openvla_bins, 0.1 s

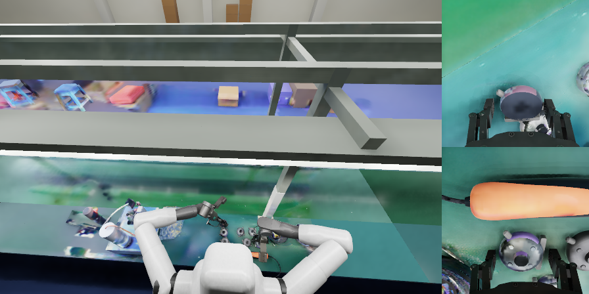R 245 608 1058, 3 72 69, -100 -4 8, 65. L 12 517 1132, 39 61 69, 80 15 -59, 62. Camera 1203, -1 -69 -72

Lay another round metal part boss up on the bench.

128 124 124 128 128 128 229 128 128 128 128 128 128 74
